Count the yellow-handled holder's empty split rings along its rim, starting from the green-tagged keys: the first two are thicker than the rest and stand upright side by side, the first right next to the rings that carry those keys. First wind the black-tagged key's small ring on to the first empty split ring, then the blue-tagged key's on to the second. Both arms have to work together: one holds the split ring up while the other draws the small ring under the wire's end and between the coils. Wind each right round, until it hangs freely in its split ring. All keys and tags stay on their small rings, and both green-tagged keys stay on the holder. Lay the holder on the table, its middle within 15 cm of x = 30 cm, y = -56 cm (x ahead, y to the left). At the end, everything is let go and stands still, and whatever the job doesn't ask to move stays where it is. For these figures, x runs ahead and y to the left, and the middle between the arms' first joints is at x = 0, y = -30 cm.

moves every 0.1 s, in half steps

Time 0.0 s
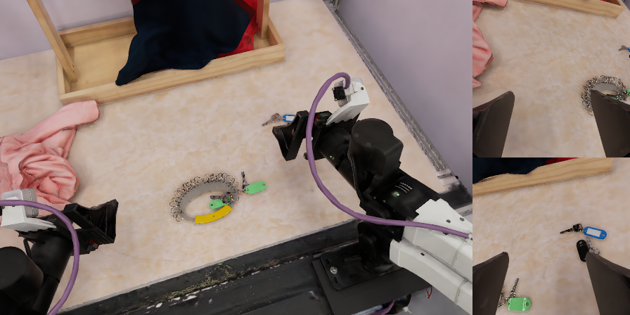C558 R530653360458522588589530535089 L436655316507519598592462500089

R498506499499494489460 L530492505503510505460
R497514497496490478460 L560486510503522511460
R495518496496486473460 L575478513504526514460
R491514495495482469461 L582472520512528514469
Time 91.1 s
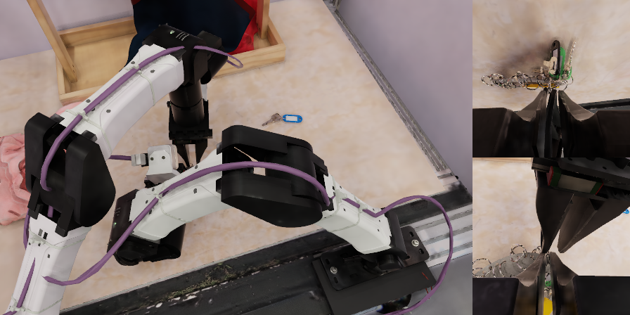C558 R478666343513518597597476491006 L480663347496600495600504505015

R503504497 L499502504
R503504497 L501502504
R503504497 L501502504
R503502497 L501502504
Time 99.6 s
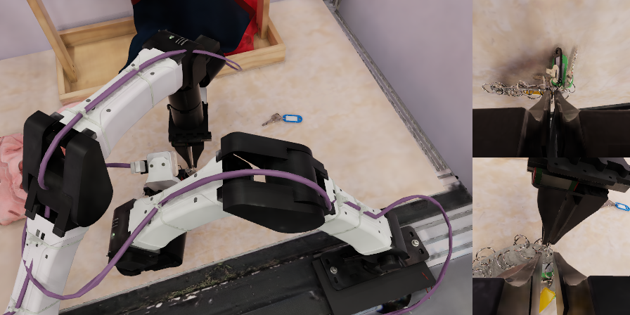C558 R479666339510519598597475495014 L479666348497600496600504504006

R536466459490470512500
R542456480486466525500
R526456498483462534500
R518472508481458534500
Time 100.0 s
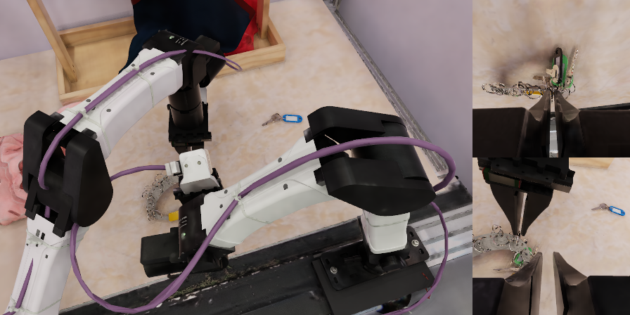C558 R489660336495523597598480510014 L479666348497600496600504504006

R522486511480450529500
R529484515478442531500 L501498498506502502495
R528470517478436535500 L501496496510504503495
R515464517479430533500 L502492494522510505495
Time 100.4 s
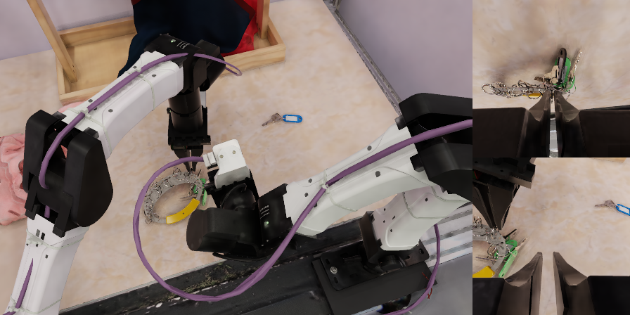C558 R499662338479530593596487526014 L478669346494600493600506503006

R498464512485424527500 L509476499534514505495
R478470504490420518500 L515456505548520501495
R466480494496420507500 L522444517558522497495
R472494489496420501500 L520448523560524496495
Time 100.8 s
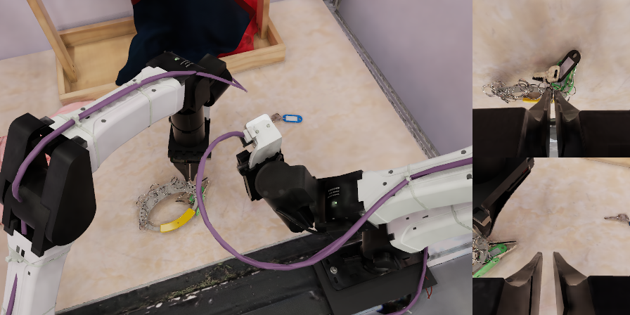C558 R504659343453534582586496551014 L478668341491599506599510496006

R480498485496420499500 L517456526559522498495
R482500484496420499500 L518462529558522497495
R486506477497418495500 L519462527558522497495
R488514471496416492500 L519460527558522495495
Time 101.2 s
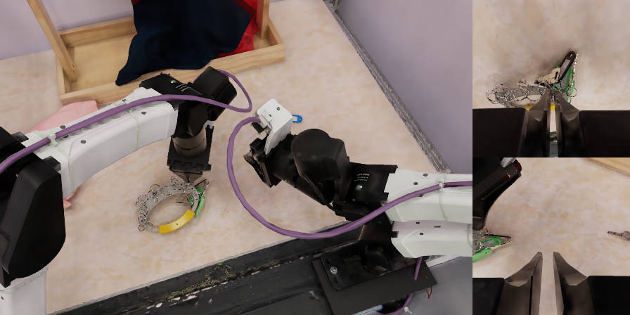C558 R507659348436536568572497569014 L479667339491596525599512488006

R490514465496414492500 L519456527558524495495
R491512463495412494500 L519452527559524493495
R491504462495410496500 L520452529559524492495
R489494463496410501500 L521452528559522492495
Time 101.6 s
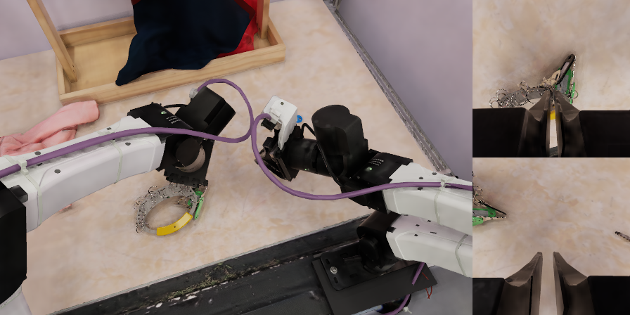C558 R512665349425546547552497586014 L478667336495590543597515479006

R486478466498410506500 L523450526560522490495
R482468469497416510500 L525450527560522490495
R482466469494424513500 L525448527561522488495
R475466467483444515500 L525446527561522486495
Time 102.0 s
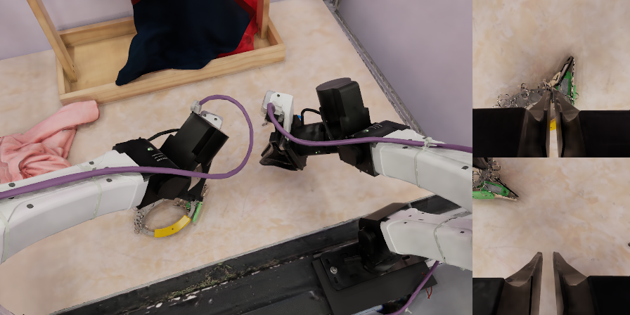C558 R513666349418553521526502597014 L478667333502581558594518471006

R472470464470462514500 L527444527562522484495
R470468463460480513500 L528442526560522481495
R469466471455492511500 L529438526561522479495
R467466477451500510500 L528436526562520478495
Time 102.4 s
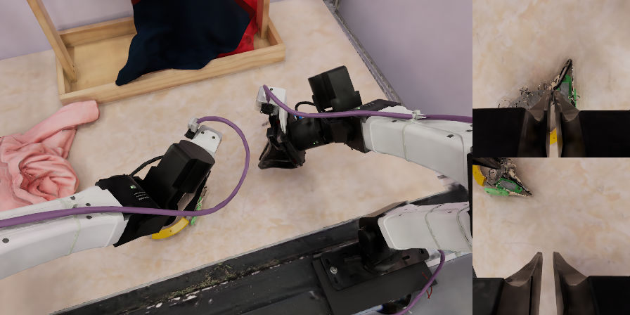C558 R512666347418557508522518596014 L478668331513570570591521463006

R465468476445504508500 L528436524560520475495
R464466476443506507500 L528434524561520473495
R465466478444508505500 L529430522562520471495
R466468481444510503500 L531428520561520467495
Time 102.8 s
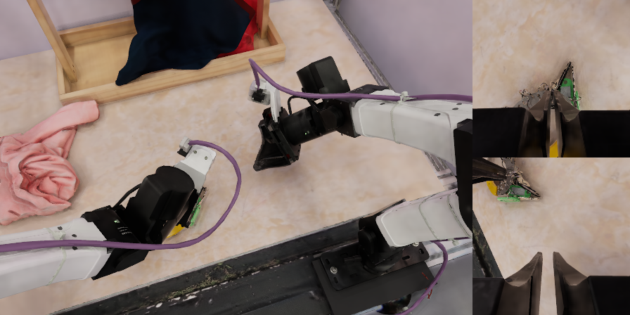C558 R510666345421562499530539587014 L476669329523556580588523458006

R466468483442512503500 L534424517561520465495
R467470483443512501500 L534422517560520462495
R467470485444514499500 L533420515561522460495
R467470485444514497500 L534422513561522460495
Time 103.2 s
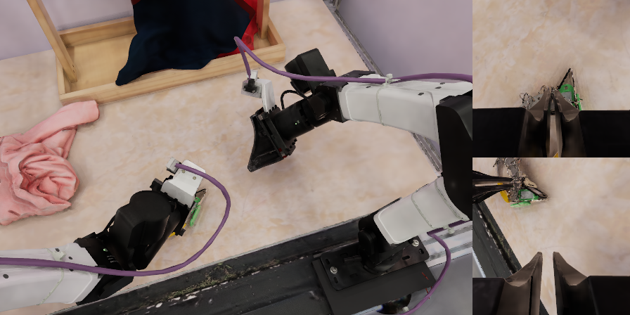C558 R507665344425565490540557571014 L475670328533539586586524456006

R464470487445516495500 L531424510561522460495
R466472489447518494500 L529420513553518464495
R466474489448518492500 L529412513547514464495
R467474492448520492500 L526404517539510468495
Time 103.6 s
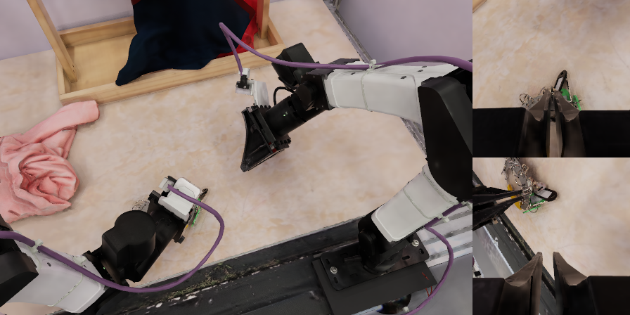C558 R504664343429568482552568552014 L477671327542525587585524452006

R466474494447520489500 L520412515532506472495
R466476494447520489500 L515428513526504479495
R464476493447520488500 L510440509522504484495
R465476491448522486500 L508448509519504485495
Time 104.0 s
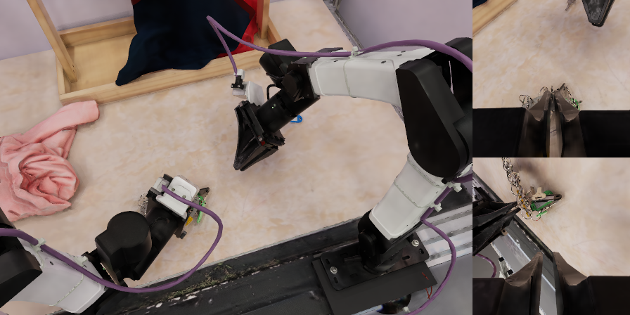C558 R501664343434570473564571530014 L478666328545517588585523452006

R464478493448522486500 L506458506514502488495
R464478495450524484500 L507466504512502489495
R464480495449524484500 L506474502507500492495
R464482495449524482500 L504484501504500495495
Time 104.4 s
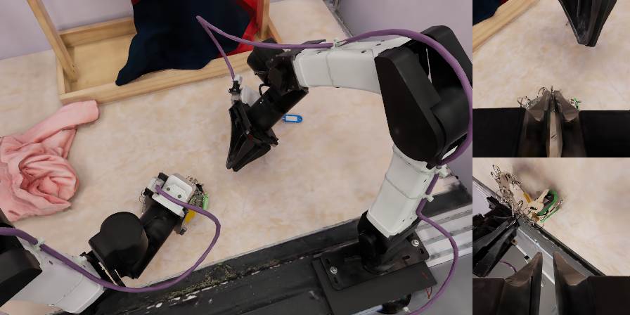C558 R498664342440572466575566508014 L479662329546510588585521453006

R464482495449524482500 L502492501
R462482494452524480500 L502496501
R462484494452526479500
R462484494453526477500
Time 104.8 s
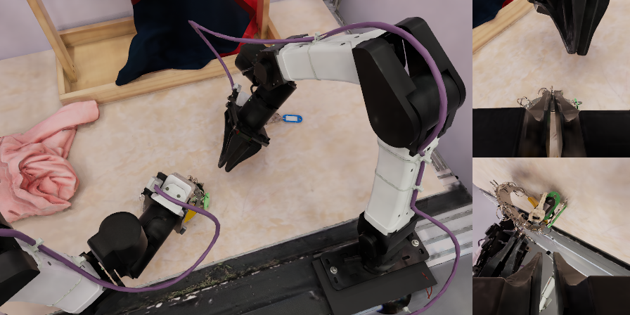C558 R494665342446573458583554487014 L479661329546509588586521453006

R463486497451526476500
R463490497452528474500
R464492495452528472500
R464492493454528473500
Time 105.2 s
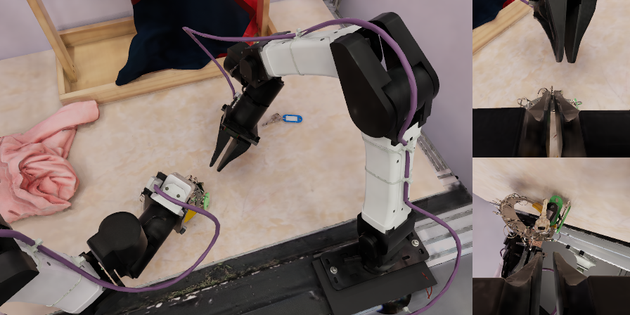C558 R490666343452573451587537468014 L479661329546509588586521453006

R464492493456528473500
R466488487464522480500
R470486482471518487500
R471482478477512493500
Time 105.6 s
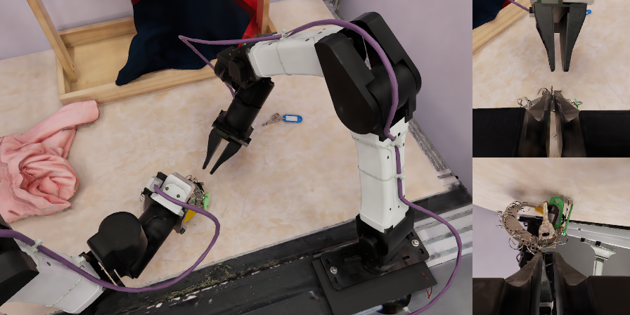C558 R487667341457572446588521457014 L479661329546509588586521453006

R474480481482510498500
R476480484487508502500
R476480484488506505500
R478480485489504507500
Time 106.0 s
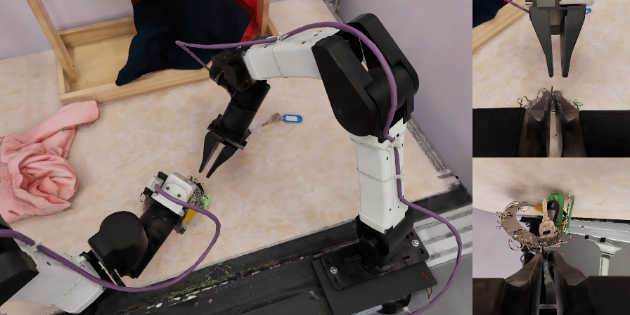C558 R486667339458572445588516454014 L479662329546510588586521453006

R479480487491504508500
R482480490493504510500
R483480495493504510500
R485480495493504510500
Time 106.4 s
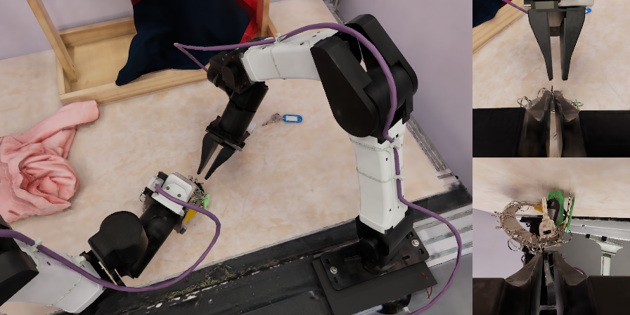C558 R485667339459572444587514454014 L479662329546510588586521453006

R485480493493502510500
R485480493494502511500
R487480494494502511500
R487480494494502511500
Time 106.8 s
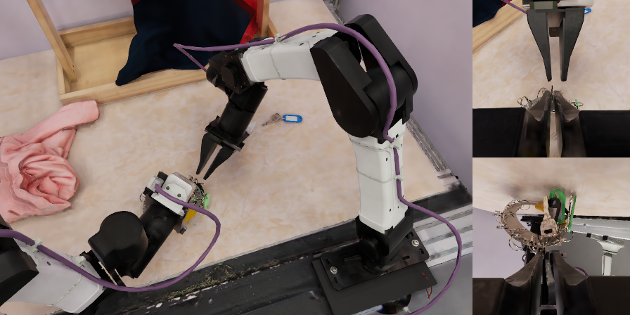C558 R484666338458571444587515453014 L479662329546510588586521453006

R491482495495502509500
R495486496496500507500
R499490497
R501494498
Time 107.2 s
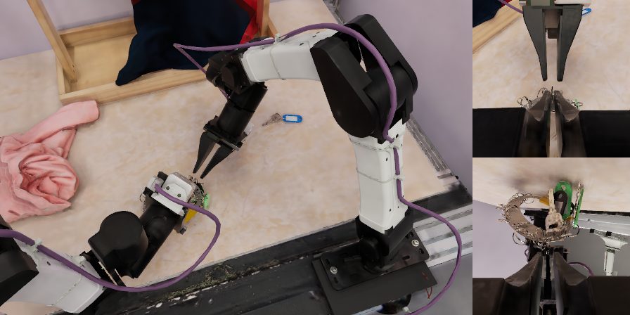C558 R483665338455568442586516452014 L479662329546510588586521453006

hold
hold
hold
hold
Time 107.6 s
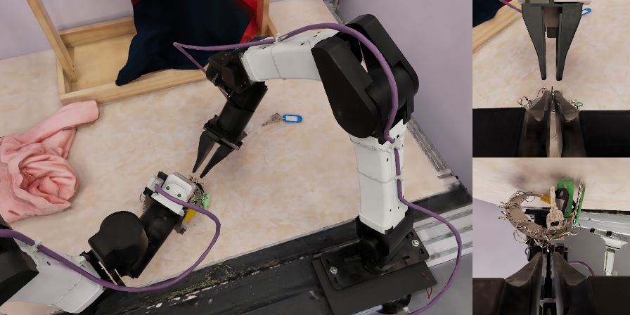C558 R483664338454568442586517452014 L479662329546510588586521453006

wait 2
R499506497503498503500
R495508494505498506500
R492512491505498506500
R488512490505498504500
R487508494
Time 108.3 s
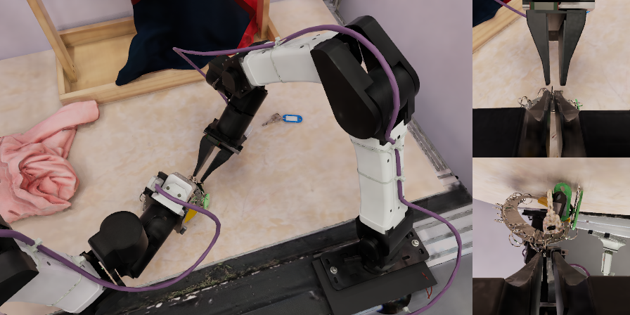C558 R483666337454568443586519453013 L479662329546510588586521453006

R489506496
R491504495
R493504496
R493504496 L503496499
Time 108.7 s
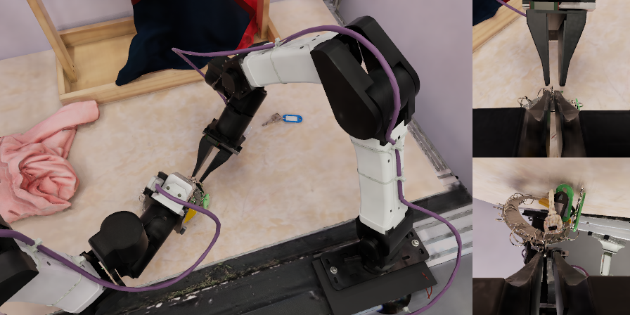C558 R482666337454568443586520454013 L479662329546510588586521453006

R493504496 L502496501
R493504496
R495502496 L500496500
R495502496 L503496499
R497502495 L503494499
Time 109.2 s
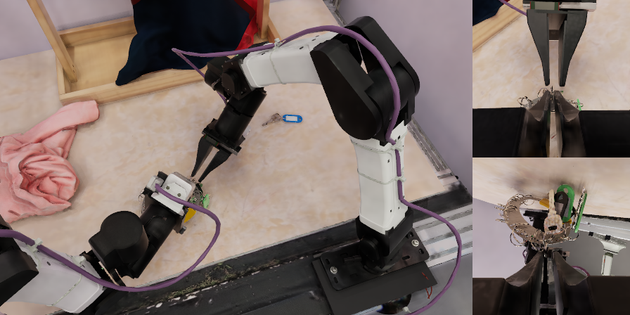C558 R482666337453568444586520453013 L478662329545511589586521454006

R497502495 L504494499
R497502495 L504494499
R499500496 L505494497
R505500504 L500496500
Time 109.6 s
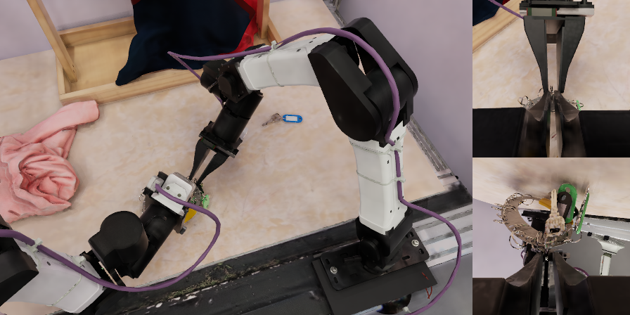C558 R481666335454569443587520454013 L479662329546510588586521453006

R506500506
R506500506
R509500511 L503496499
R510500516498504499500
R508500513
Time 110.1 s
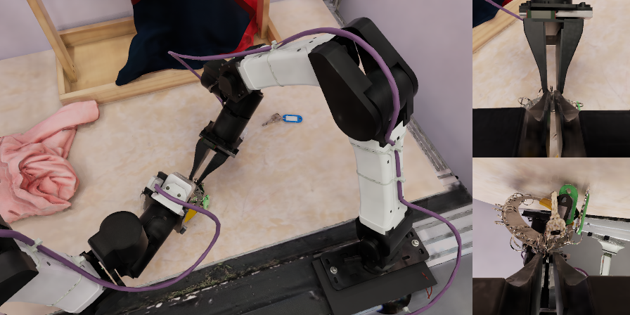C558 R481666335454568444586520454013 L479661329546510588586521453006

R508500513
R507500511 L496502501
R506500508 L496504501
R506500506 L496504501
R506500506 L497504501
R506500506 L497504501
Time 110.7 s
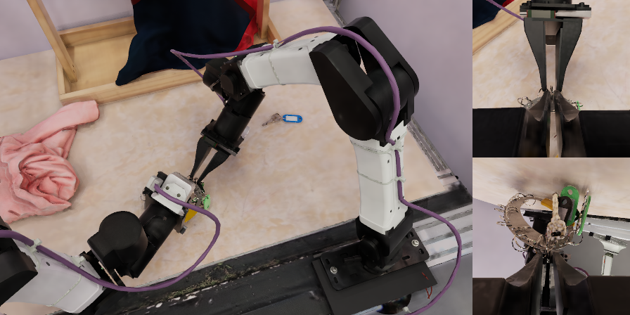C558 R482666336453568444586520453013 L479661329547509588586521453006

R505500506 L497504501
R503500505 L497504501
L497504501
L498504499
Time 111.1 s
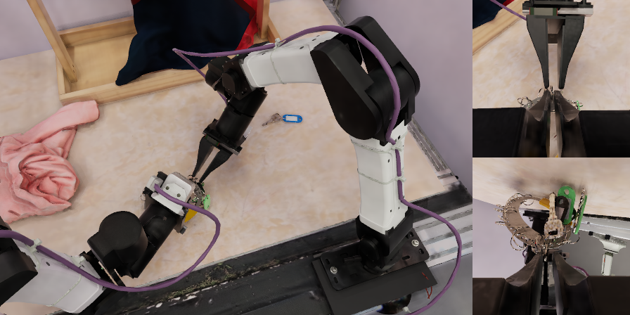C558 R483666337454568443586520453013 L479661329547509588586521453006

R497502503
R497502503
R497502503 L498504499
R497502503 L497504501
R497502503
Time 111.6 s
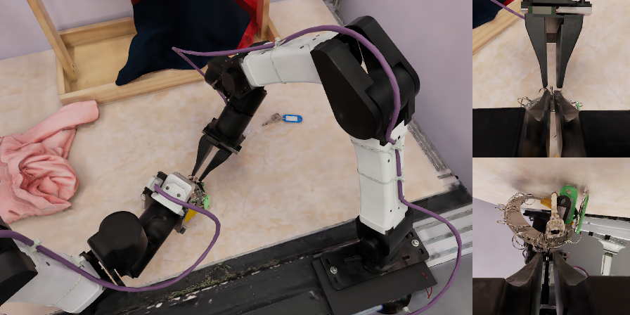C558 R482666337453568444586520453013 L479661329547509588586521453006

R499504502
hold
hold
hold
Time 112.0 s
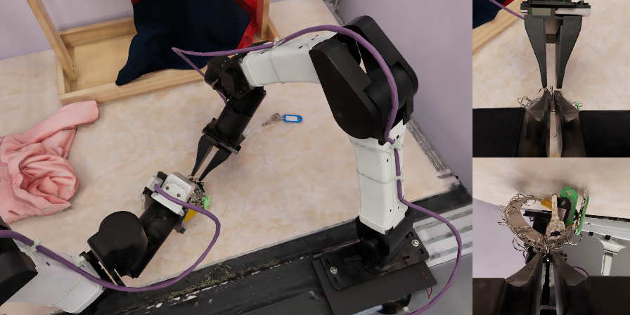C558 R482666337453568444586520453013 L479661329547509588586521453006

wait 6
R497500495
R497498491
R497498491
R497498491
R498498493
R498498493
R498498493
R500498494
R500498494
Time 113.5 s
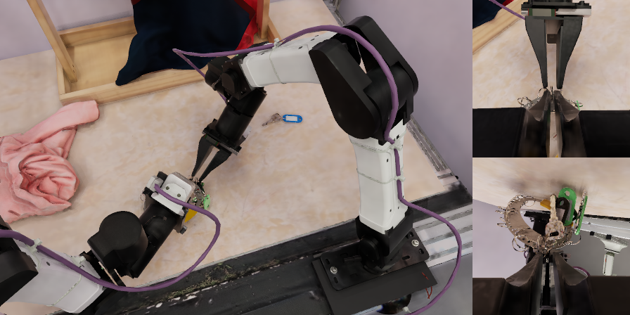C558 R482667337453568443586519452013 L479661329547509588586521453006

R499496496
R499496496
R499494497
R499494497
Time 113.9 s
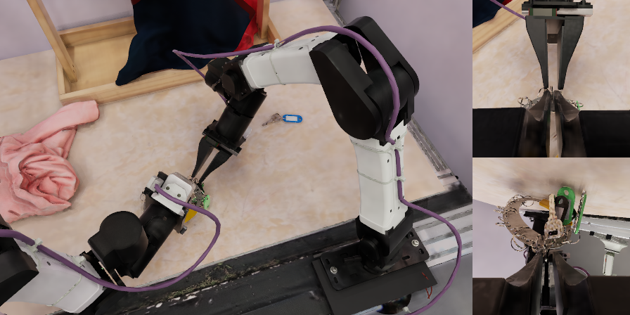C558 R482667336453568443586519452013 L479661329547510588585521453006

R498496499
hold
hold
hold
R500500500499498502487
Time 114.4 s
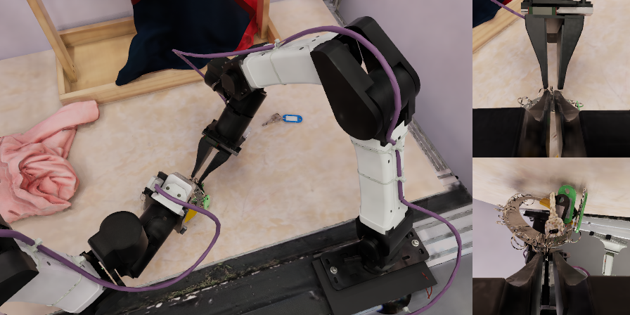C558 R482666336453568444586520452010 L479661329547510588585521452006

R500500500500498500487
R500500500500498500493
R500500500500498500495
R500500500500498500495
R500500500500498500495
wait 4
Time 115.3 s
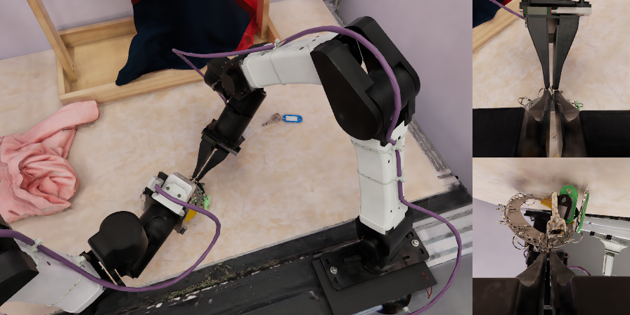C558 R482666336453568444586520452006 L479661329547510588585521452006

L500500500500500500514
L500500500500500500511
L500500500500500500509
hold
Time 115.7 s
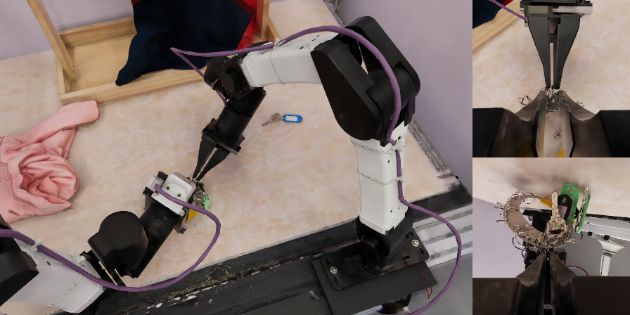C558 R482666336453568444586521454006 L479661329547509588586521453016

R499504502
R499504502
R499504502 L495500484
R499504502 L489498469
L458496466494498500500
L434492464485498500500
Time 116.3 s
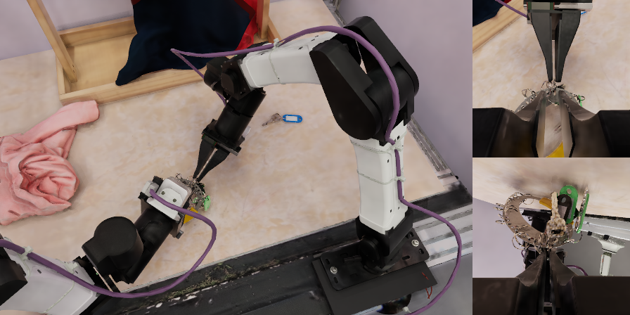C558 R482666336454568443586520454006 L476660326546509588586521453016

R499500504505502497495 L415492484475494498500
R499498504509504497495 L406506500464494501500
R499498504513504493495 L417536503456500507500
R499498504520504490495 L427560500446504512500
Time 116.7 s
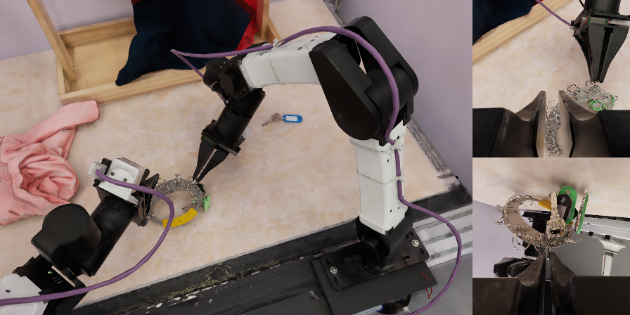C558 R482667336455569444586518453006 L460652329537512592591514461016

R501496503530504486495 L435558498443508509500
R500490506533504487495 L442548496446510506500
R501488509540506485495 L441538494442508503500
R505492510544508480495 L442536492439508502500
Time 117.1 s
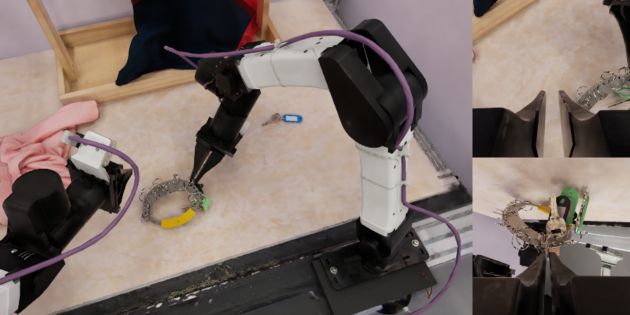C558 R481666335459578452588518455006 L447653334532532589593508464016

R507498511549508478495 L460532487437504501500
R509500511552508476495 L478532483436500503500
R510502516552510476495 L500540473434500504500
R510504520552512475495 L505542470432496504500
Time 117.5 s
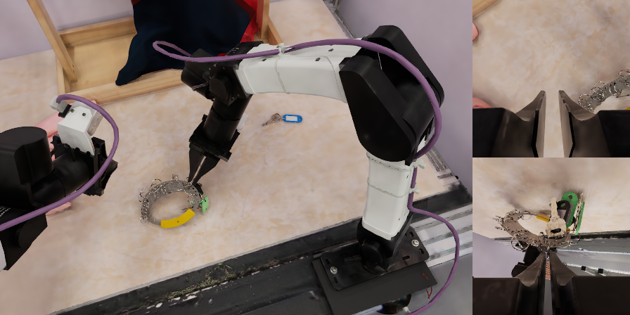C558 R480665334468589469589518459006 L442652337528553580594501467016

R512506523554512475495 L501536471434490504500
R511504524556512476495 L496532473433486506500
R511498526557510478495 L489528474435484507500
R510494528557510480495 L486526472435480507500
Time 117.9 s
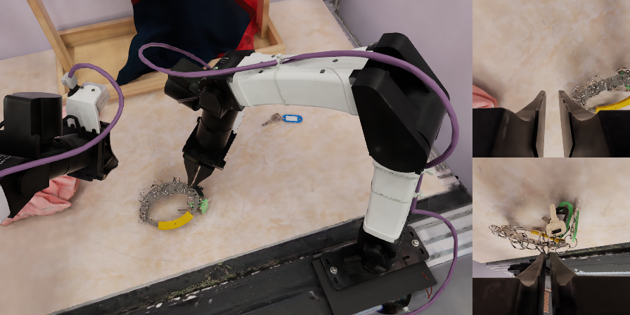C558 R480666333478597488591516462006 L442652339522572565596495473016

R509492532559510481495 L482526469436480509500
R508490534560510481495 L481524467436478509500
R508486536562510484495 L481522467436478509500
R507482538561508486495 L480518464434478509500
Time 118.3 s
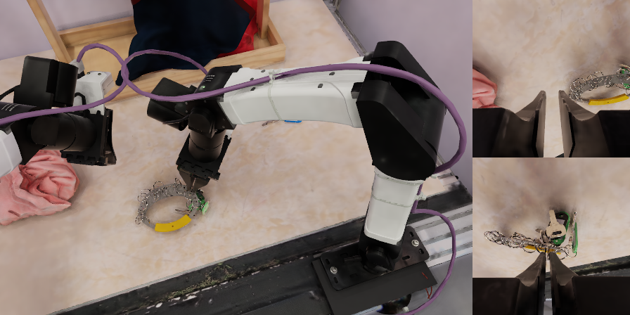C558 R480667332488599508593514466006 L441652341514587547598493484016

R506478540562508488495 L480514464434478509500
R506476540564508489495 L479512462434478509500
R506474540566506489495 L488512458441480508500
R506474542566506489495 L499512456445482508500
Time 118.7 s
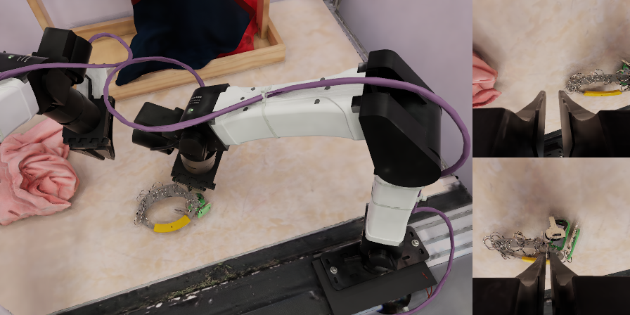C558 R479667332494595529595515472006 L440652344508596527600494494016

R508476542566506489495 L518512455455486504500
R509478545566506489495 L532510460464488501500
R510482543567504488495 L543510463470492501500
R510488543567504486495 L550508468475492500500
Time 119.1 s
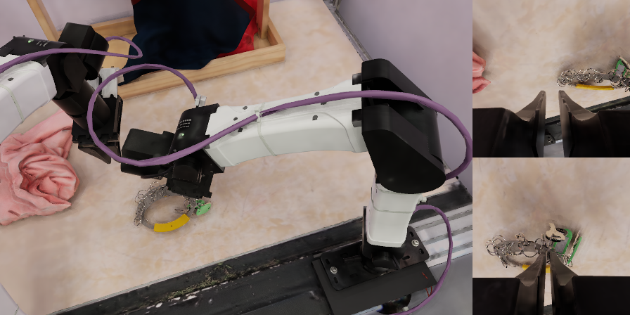C558 R478666332497587549596517478006 L444653343506599515600494500016

R511492543569502486495 L552508475477492499500
R512490542569502486495 L550508476479492500500
R512486542569500488495 L550508476479492500500
R508484540569498488495 L550508476479492500500
